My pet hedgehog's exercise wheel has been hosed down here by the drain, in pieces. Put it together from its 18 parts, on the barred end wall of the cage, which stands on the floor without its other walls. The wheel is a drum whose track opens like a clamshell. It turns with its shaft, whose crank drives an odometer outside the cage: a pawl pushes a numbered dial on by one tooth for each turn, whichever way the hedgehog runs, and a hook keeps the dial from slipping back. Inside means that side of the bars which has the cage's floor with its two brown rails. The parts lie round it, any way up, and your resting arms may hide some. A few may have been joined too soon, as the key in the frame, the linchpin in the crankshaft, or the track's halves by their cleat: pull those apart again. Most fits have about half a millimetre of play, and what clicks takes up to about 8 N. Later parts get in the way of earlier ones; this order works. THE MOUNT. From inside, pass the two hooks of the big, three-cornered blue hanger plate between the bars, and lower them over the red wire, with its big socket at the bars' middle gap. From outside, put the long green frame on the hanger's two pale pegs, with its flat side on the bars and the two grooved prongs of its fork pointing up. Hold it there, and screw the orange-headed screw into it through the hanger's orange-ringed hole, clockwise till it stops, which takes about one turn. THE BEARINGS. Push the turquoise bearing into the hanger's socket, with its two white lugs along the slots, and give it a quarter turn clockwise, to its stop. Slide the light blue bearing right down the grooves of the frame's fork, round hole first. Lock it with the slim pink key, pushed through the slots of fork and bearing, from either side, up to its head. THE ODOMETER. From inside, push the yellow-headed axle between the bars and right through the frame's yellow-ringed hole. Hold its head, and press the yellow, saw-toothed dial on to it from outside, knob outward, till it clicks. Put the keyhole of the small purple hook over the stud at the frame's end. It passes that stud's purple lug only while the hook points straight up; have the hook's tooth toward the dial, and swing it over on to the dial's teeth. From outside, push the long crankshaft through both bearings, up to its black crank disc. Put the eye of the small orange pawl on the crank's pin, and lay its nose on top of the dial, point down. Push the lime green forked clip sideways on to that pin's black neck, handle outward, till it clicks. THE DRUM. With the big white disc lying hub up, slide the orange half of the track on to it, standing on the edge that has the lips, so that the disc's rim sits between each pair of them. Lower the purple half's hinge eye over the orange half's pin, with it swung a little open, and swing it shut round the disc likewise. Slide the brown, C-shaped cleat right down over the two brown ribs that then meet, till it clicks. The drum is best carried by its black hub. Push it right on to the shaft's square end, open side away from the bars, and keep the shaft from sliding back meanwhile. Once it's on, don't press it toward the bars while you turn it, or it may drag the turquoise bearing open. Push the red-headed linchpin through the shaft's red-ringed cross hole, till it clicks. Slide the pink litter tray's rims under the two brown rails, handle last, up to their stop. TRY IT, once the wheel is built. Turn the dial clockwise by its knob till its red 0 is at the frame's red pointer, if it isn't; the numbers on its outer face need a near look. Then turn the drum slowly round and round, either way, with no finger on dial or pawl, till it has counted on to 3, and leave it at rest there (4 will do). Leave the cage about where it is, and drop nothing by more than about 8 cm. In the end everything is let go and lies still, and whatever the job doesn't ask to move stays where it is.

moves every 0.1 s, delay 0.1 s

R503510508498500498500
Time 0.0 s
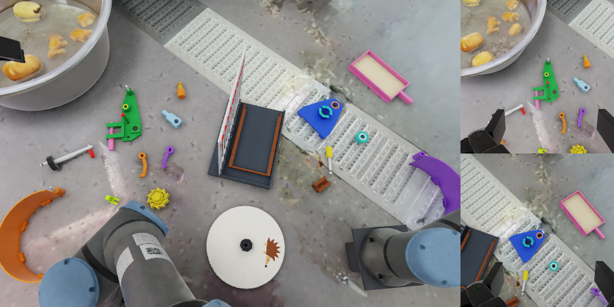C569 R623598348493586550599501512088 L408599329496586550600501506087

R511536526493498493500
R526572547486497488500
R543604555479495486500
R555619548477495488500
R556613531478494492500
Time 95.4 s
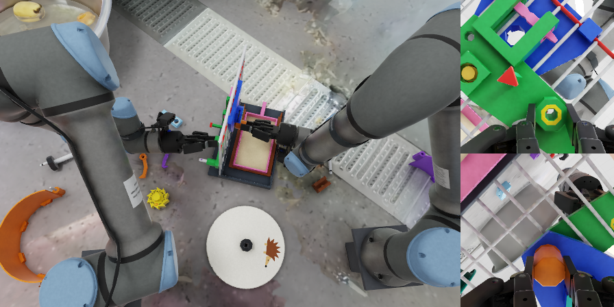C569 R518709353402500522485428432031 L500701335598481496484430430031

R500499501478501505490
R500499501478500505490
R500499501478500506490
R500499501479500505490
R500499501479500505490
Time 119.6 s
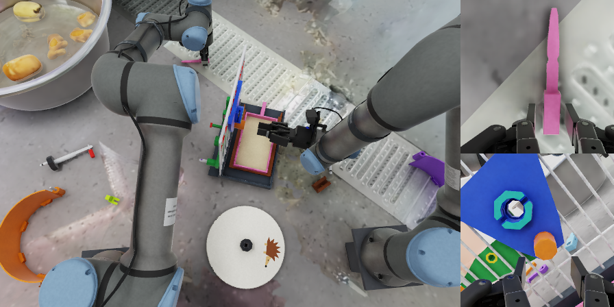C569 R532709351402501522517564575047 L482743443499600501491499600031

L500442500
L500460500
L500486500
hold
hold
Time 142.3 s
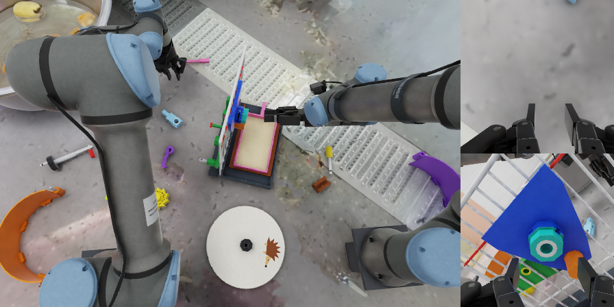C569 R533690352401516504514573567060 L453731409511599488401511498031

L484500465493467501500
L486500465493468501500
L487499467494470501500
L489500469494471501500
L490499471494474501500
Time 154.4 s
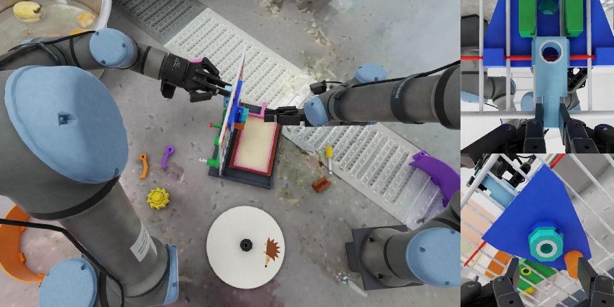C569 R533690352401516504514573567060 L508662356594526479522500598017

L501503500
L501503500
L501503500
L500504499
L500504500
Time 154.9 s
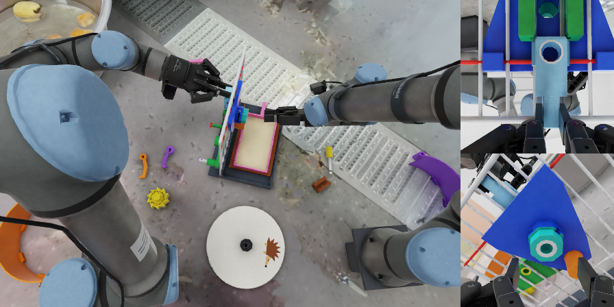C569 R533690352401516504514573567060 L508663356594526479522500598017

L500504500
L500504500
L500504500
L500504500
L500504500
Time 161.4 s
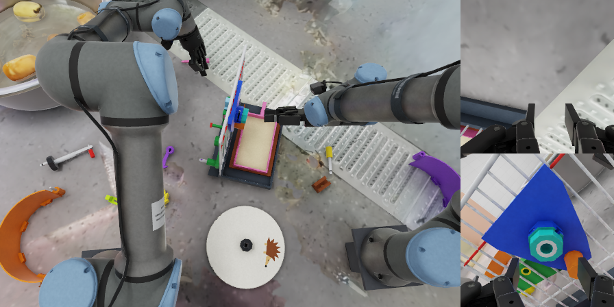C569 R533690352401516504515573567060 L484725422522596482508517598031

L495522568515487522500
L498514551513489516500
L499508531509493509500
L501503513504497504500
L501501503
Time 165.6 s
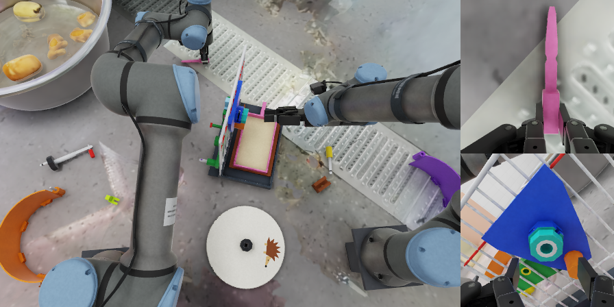C569 R533690352401516504515573567060 L483742443500600500492500600016

L500483501
L500483501
L500488501
L500493501
L500497501
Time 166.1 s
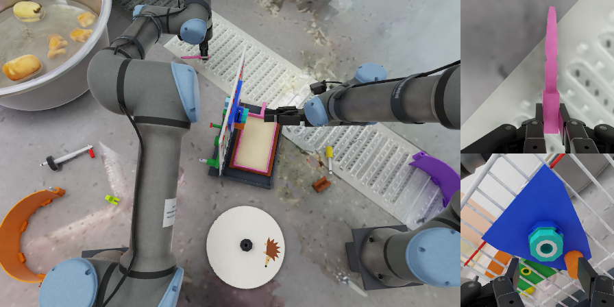C569 R533690352401516504515573567060 L483737443500600500492500600016

L500498501
L500498501
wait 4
L501499495498500498490
L503498483492500493490
L506493465484498485490
L509484450477495477490
L514470442473492471490
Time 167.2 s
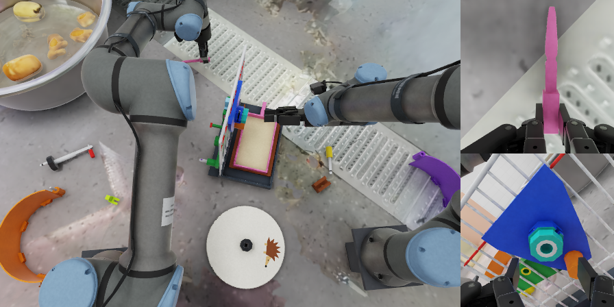C569 R533690352401516504515573567060 L485734433516598484492517598016

L516456444472489469490
L516447453473486469490
L514443465476484472490
L511450478482485477490
L506465488488490486490
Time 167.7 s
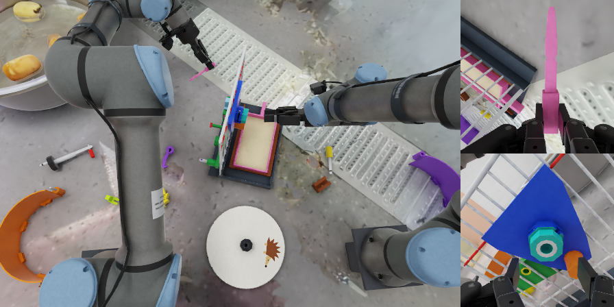C569 R533690352401516504515573567060 L492711414561568460490557582016

L502484495495495494490
L500496499
hold
hold
hold
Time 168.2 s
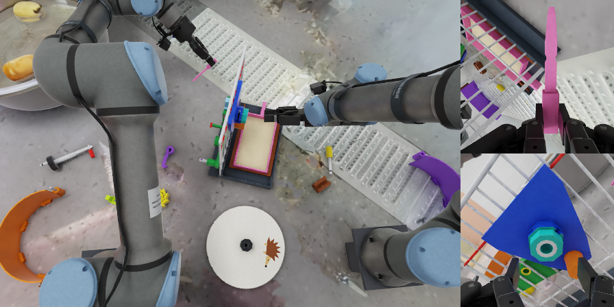C569 R533690352401516504515573567060 L493707413566563460490561579016

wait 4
L502500496498500498490
L509495486492498495490
L519488472485494490490
L527480462477490487490
L532472458472486484490
L533466462468483484490
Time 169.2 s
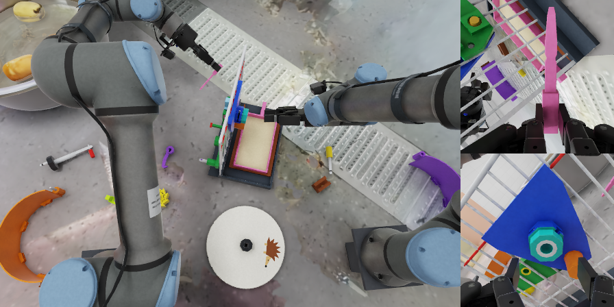C569 R533690352401516504515573567060 L502701401579541454493580560016

L532465469467480485490
L528467478467480488490
L523472486469480491490
L517480493472482494490
L511487497478485496490
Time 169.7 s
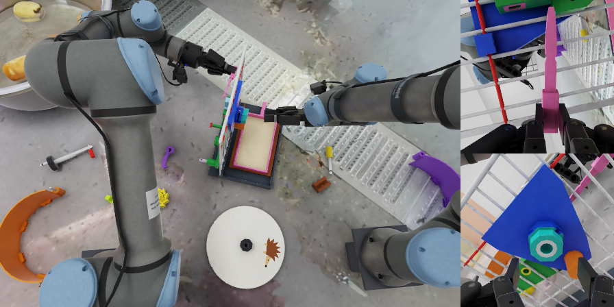C569 R533690352401516504515573567060 L514688391596504471499599512016

L506493499487491498490
L502496499495496499490
hold
hold
hold
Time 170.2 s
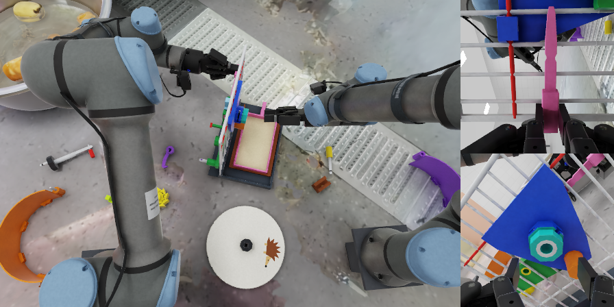C569 R533690352401516504515573567060 L515687391598499479501600501016

hold
L500500498
L500500496500500501490
L500500495500500502490
L500500495
L500500496
L500500497
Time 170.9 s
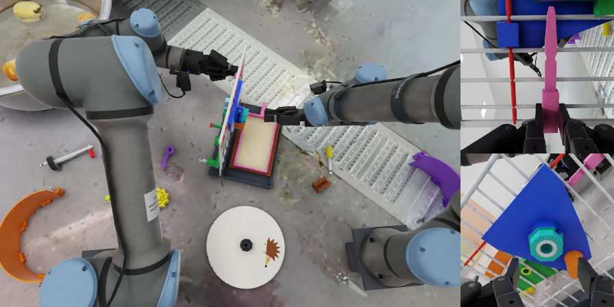C569 R533690352401516504515573567060 L515687389598501479499600501016

L500500497
L499500497
L499500496
L499500497
L499500496
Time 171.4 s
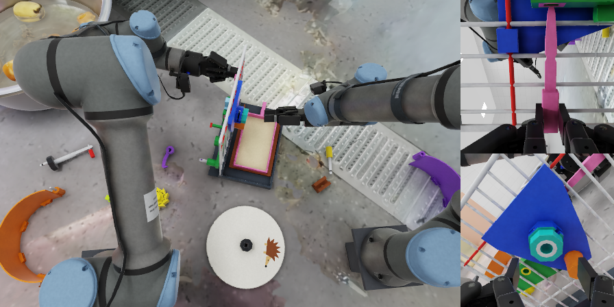C569 R533690352401516504515573567060 L515687388598501479499600501016

L499500497
L498499493
L498500490
L497500487
L497500487
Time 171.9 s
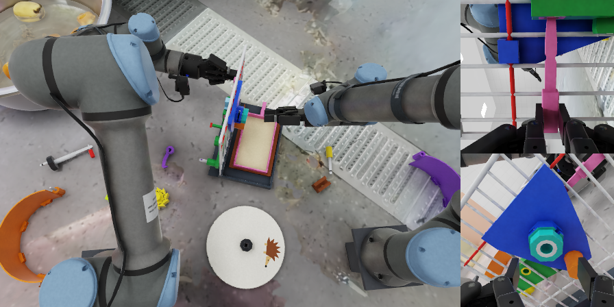C569 R533690352401516504515573567060 L514687385598501479499600501016

L497499487
L497499487
L497500488
L497500489
L498500492
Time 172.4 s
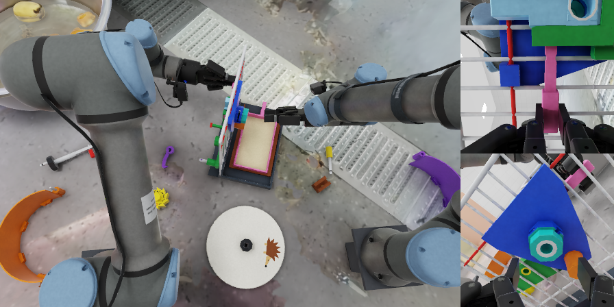C569 R533690352401516504515573567060 L513687379598501479499600501016

L498500492
L498500492
L498500492
L499500493
L499500493
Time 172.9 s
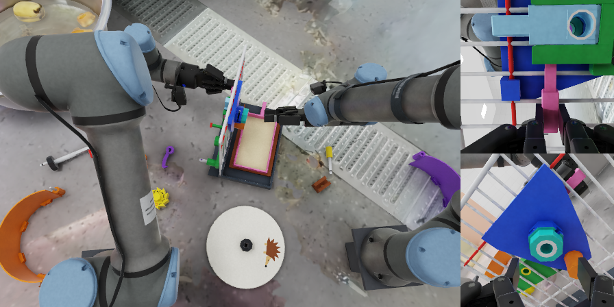C569 R533690352401516504515573567060 L512687376598501479499600501016

L498500493
L498500493
L499500495
L499500495
L499500496
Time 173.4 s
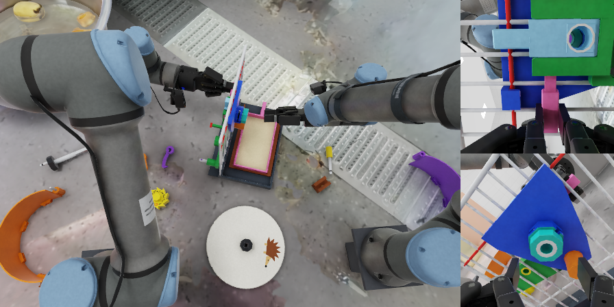C569 R533690352401516504515573567060 L512687374598501479499600501016

L499500495
L499500496
L500500496
L499500497
L499500496
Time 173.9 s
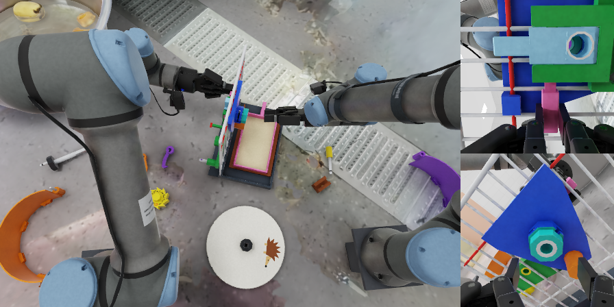C569 R533690352401516504515573567060 L512687372598501479499600501016

L499500497
L500500497
L500500497
L500500497
L499500497
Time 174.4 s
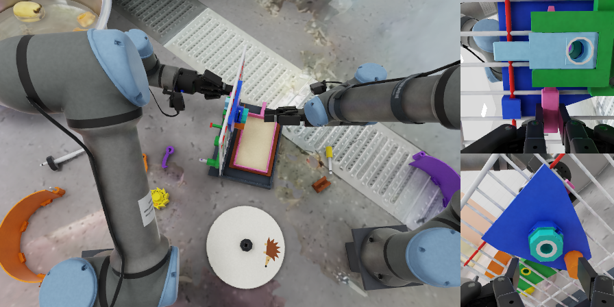C569 R533690352401516504515573567060 L511687371598501479499600501016

L499500497
L499500497
L500500497
L500500497
L500500497
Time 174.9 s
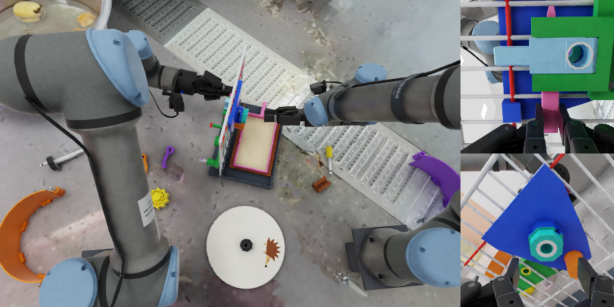C569 R533690352401516504515573567060 L511687370598501479499600501016

hold
hold
hold
hold
L500500499500501501515
L500500500500501501515
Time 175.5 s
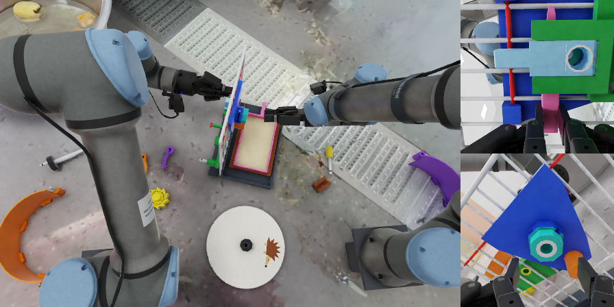C569 R533690352401516504515573567060 L511687370598501479499600501016

L500500500500500500515
L500500500500500500507
hold
hold
hold
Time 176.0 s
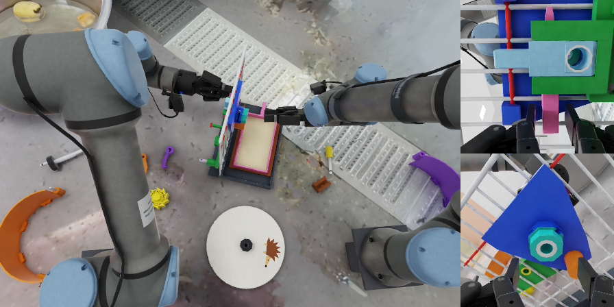C569 R533690352401516504515573567060 L511687370598502478498600501031

hold
L485499504
L457499511
L444499514
L461501509
L488502502
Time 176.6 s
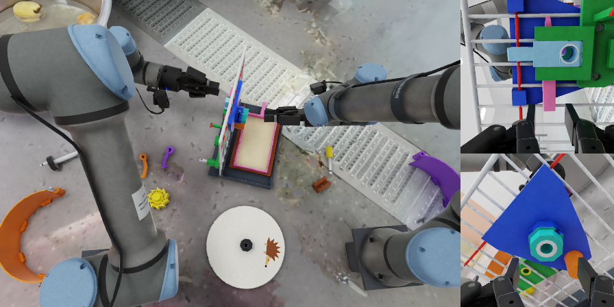C569 R533690352401516504515573567060 L497686373598502478498600501031

hold
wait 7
R500501501
R502503503501500498500
R504507505504501496500
R507511507506502493500
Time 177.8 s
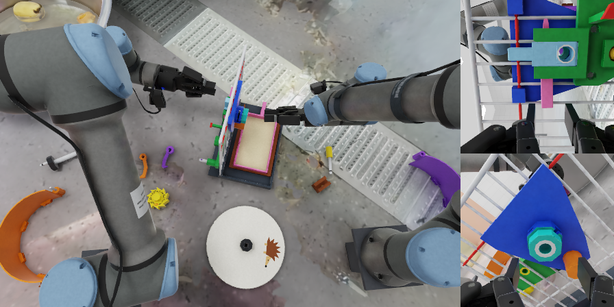C569 R534691353402518504516571568060 L496687373598502478498600501031

R509514509508503491500
R512517511510503489500
R515519511512502487500
R519522510512501485500
R522523508513499483500
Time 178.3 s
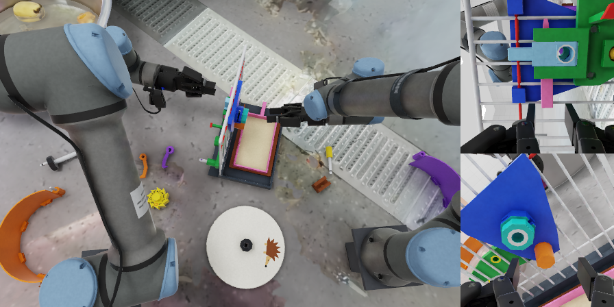C569 R540698357407534512530556578060 L496687373598502478498600501031

R524524506513497482500
R526524504513495481500
R529523502512493480500
R531522500511492479500
R532519497511490479500
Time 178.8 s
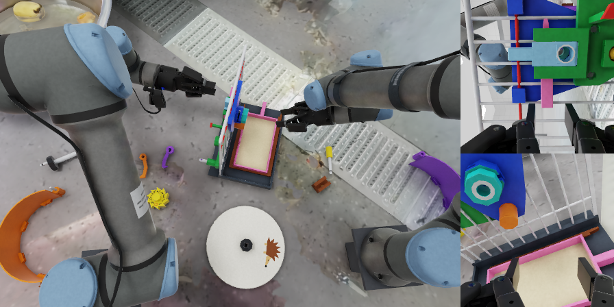C569 R552708359419557513535529589060 L496687373598502478498600501031

R532517495509488480500
R532514493508487482500
R530512492506487483500
R528509491505487485500
R524506492503488487500
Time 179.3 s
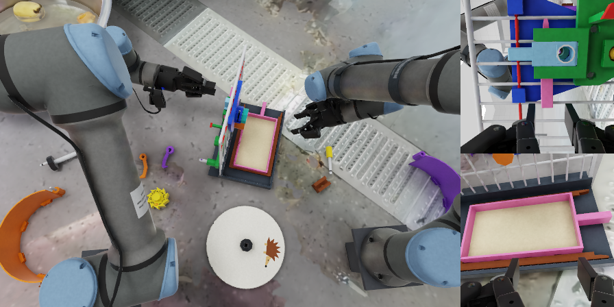C569 R565714356436577508523509597060 L496687373598502478498600501031

R520504493502489490500
R515503494502492493500
R510502496501495496500
R505501498
hold
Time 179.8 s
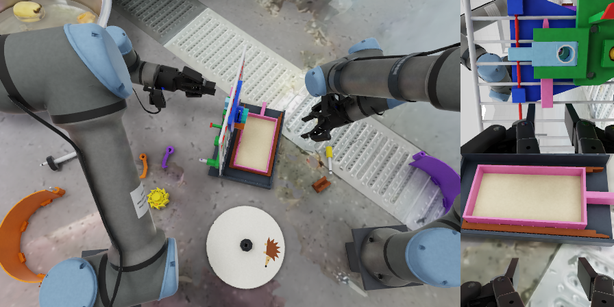C569 R572715354444583503512505599060 L496687373598502478498600501031

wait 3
R500501500500499499500
R501502501501498499500
R503504501501495498500
R505507501501493497500
R507509502501490495500
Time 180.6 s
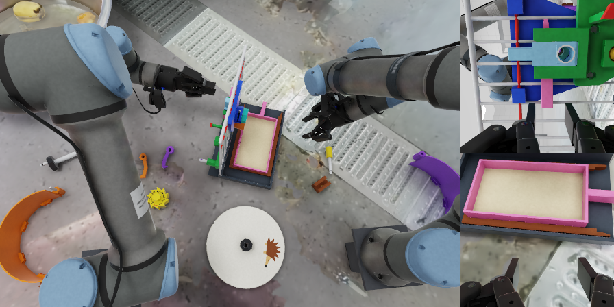C569 R572717354446584501507504600060 L496687373598502478498600501031

R509510502501488494500
R510511502501485494500
R512512501501483494500
R513514501501481494500
R514514501500480494500
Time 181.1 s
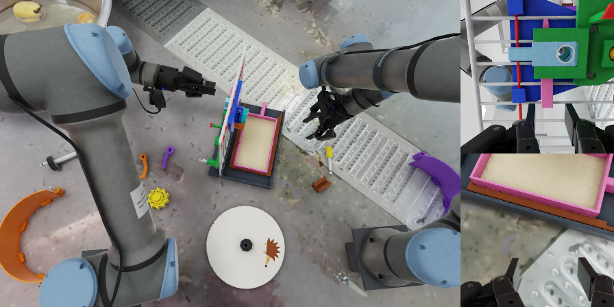C569 R577722355455589491484502599060 L496687373598502478498600501031

R515514501499478495500
R516513500499476496500
R518513499498475497500
R518512498497474497500
R519511498496474498500
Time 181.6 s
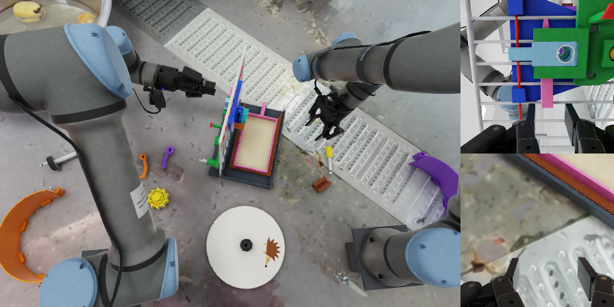C569 R584728355467591474450507586060 L496687373598502478498600501031

R518510498495473500500
R519509498494473501500
R518508497493473503500
R518506497492474504500
R517506497492475505500
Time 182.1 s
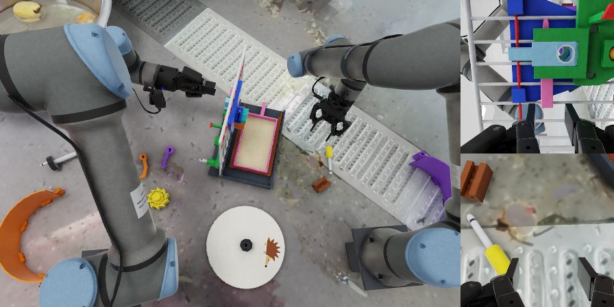C569 R592731354481587454419512557060 L496687373598502478498600501031

R517504497492476505500
R516503496492478506500
R515502497491480507500
R513502498491481508500
R512501498492483508500
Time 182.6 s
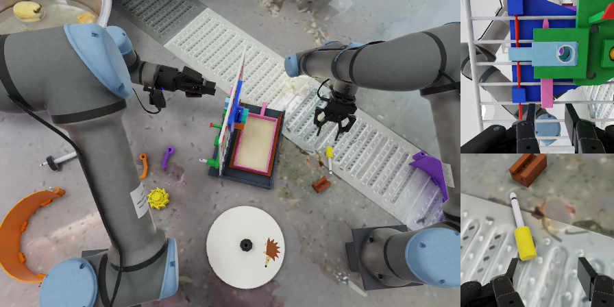C569 R599733353491578438403508525060 L496687373598502478498600501031

R511500498493485507500
R509500499493488506500
R507500499494491505500
R505500499496494504500
R504500499498496502500
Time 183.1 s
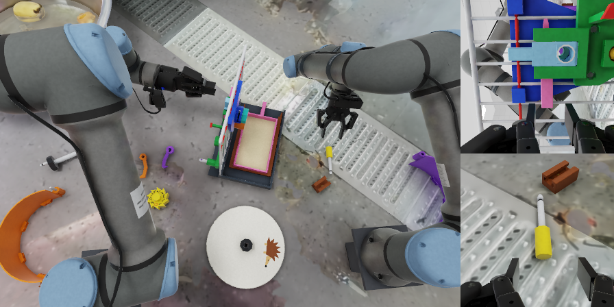C569 R603733352496571430400501506060 L496687373598502478498600501031

hold
hold
hold
hold
hold
R499504495500500500483
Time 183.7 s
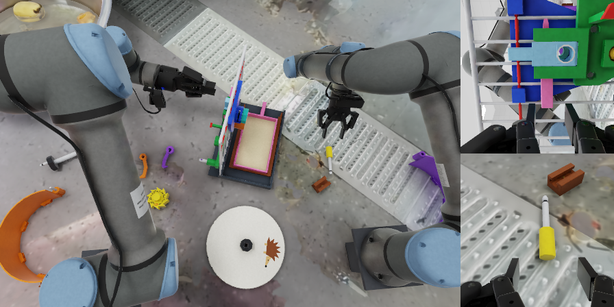C569 R604733352497571429400500504060 L496687373598502478498600501031

R498508491500500500483
R498507491500500500484
R498507492
R499508490
R499507491
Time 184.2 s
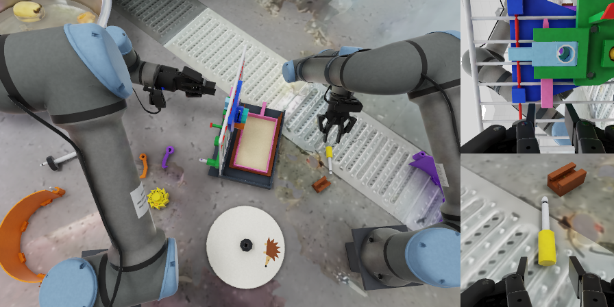C569 R603736348497571429400500504043 L496687373598502478498600501031

R499506493
R499506494
R499508492
R499508491
R499508492
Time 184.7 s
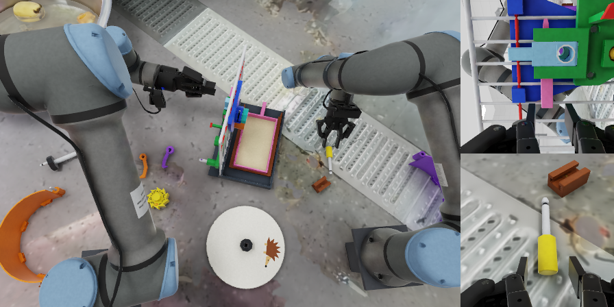C569 R603739345497571429400500504043 L496687373598502478498600501031

R499507492
R500506494
R500503497
hold
R500500500499501500460
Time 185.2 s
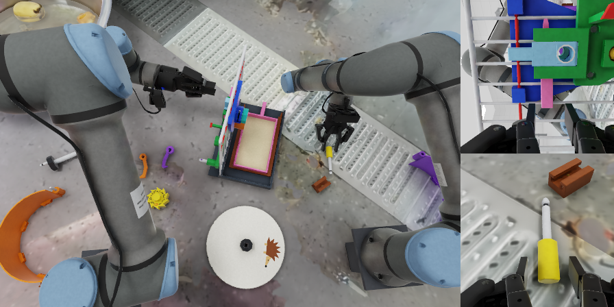C569 R603741343497571429400500504043 L496687373598502478498600501031

R499500500499501500460
R499500500499501500460
R500500500500500500471
R500500500500500500479
R500500500500500500479
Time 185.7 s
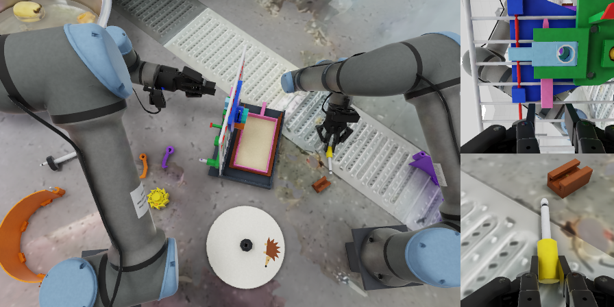C569 R603741343496570429400500505021 L496687373598502478498600501031

R500500500500500500479
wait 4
R500495500
R500490500
R500485500
R500485500
R500485500
R500485500
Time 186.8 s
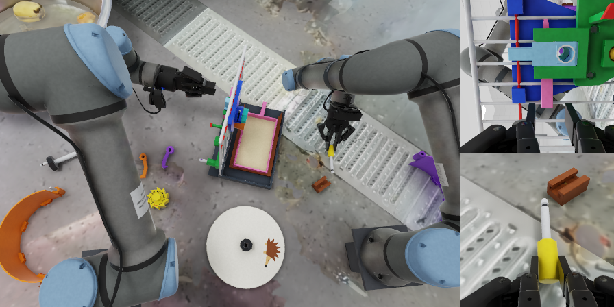C569 R603736343496570429400500505021 L496687373598502478498600501031

R500489501
R500494501
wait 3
R497498500501501500490
R490495500503504498490
R479489500506508496490
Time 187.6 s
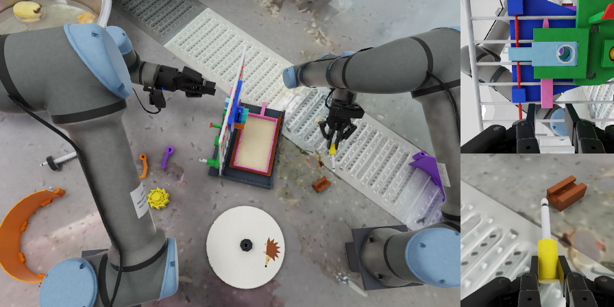C569 R602733343496571430400501506021 L496687373598502478498600501031

R469484499508512494490
R462479497509514493490
R458476495509517493490
R456474493509518494490
R457473491508519496490
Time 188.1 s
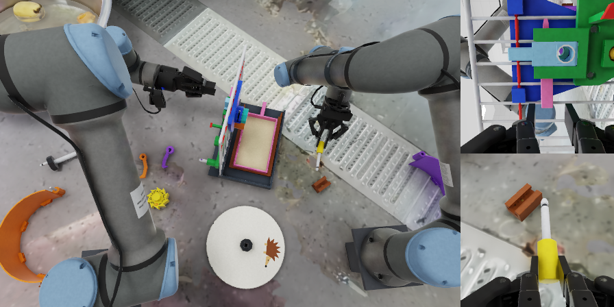C569 R586724341489580441405508529021 L496687373598502478498600501031

R460474489507517497490
R466477489505515498490
R473482489503512499490
R483489493502508500490
R492495496501504500490
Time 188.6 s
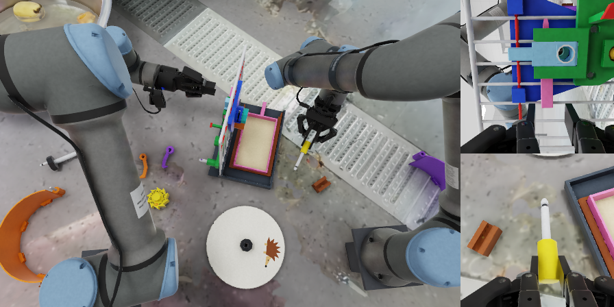C569 R572714337480585451414508550021 L496687373598502478498600501031

R498499499
hold
hold
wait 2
R498501500500502500490
R496501500501504499490
